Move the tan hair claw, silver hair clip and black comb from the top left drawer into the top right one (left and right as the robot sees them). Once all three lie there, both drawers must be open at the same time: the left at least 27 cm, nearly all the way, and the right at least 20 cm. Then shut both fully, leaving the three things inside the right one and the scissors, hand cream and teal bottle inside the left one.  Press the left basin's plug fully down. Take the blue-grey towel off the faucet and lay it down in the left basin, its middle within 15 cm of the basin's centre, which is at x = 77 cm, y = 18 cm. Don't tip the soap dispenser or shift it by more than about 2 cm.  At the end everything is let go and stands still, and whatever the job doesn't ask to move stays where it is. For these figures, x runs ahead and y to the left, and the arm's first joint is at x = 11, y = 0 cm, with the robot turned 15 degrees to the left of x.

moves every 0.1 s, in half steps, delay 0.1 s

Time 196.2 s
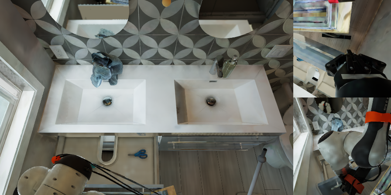C563 R388806239528595488409522465000e440648248

R500498511501502502500
R500500520502506504500
R500500530502508504500
R502502536503510503500
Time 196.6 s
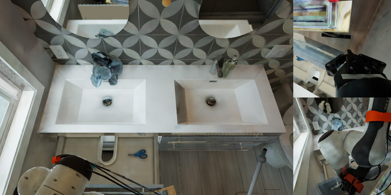C563 R388806241526596489408521466000e440647248

R502502536503510503500
R500502537504510505500
R501502543504512505500
R500502552507514506500
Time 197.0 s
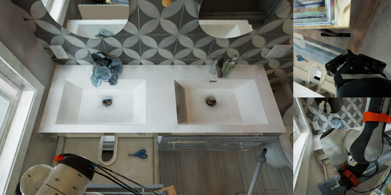C563 R388806246524596489406520471000e441647248

R501502580509518507500
R503502603511522511500
R503502592509518507500
R504502601510520509500
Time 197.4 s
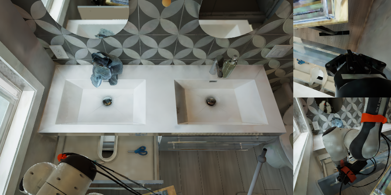C563 R388806254519598491403517480000e443647249

R503502603512522508500
R501502604512522508500
R501504610512524508500
R501504615512526508500
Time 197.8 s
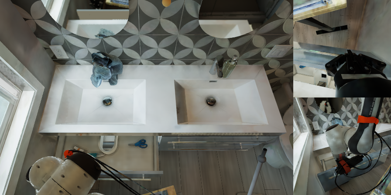C563 R388806267514599495401513491000e444647251

R499506616512526508500
R499506620513526510500
R497510621511526511500
R496512617511526511500
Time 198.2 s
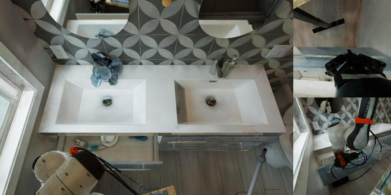C563 R388805281508600500400508505000e446647253

R496516619510526509500
R495518620510526509500
R494520618510526509500
R493522616508522509500
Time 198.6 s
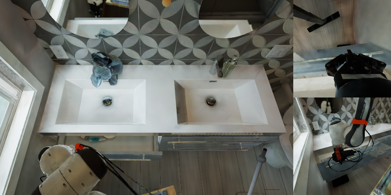C563 R388805297502600506402501519000e446649257

R494522613508520508500
R496522587504514505500e481530536
R495522580503510501500e483530538
R496522573
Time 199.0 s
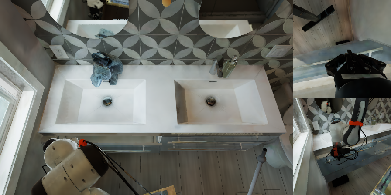C563 R388805308500600509403497525000e446651259

R493522555
R493524551
R497524549
R499524548
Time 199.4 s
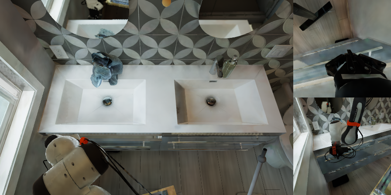C563 R388805313499599510404496527000e445652261

R500522550
R500522546
R500522541
R500522537
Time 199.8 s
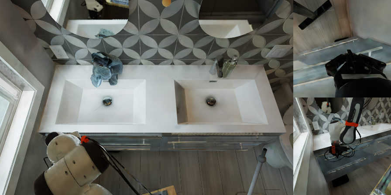C563 R388805317499599511404496527000e445653263

R501522532495498498500
R500522530495498498500
R500522530495498498500
R500522530495498498500
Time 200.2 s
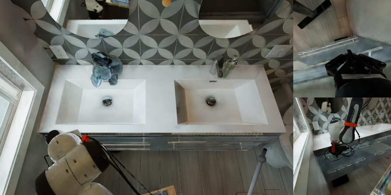C563 R388805319499599511404496527000e446654264

R500522530495498498500
R500522526494498496500
R501522523494498496500
R500522520494498496500
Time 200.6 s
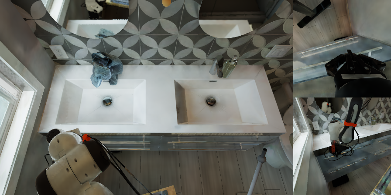C563 R388805320499599511404496527000e446654264

R501522517495498498500
R501522517495498498500
R501522517495498498500
R500520515
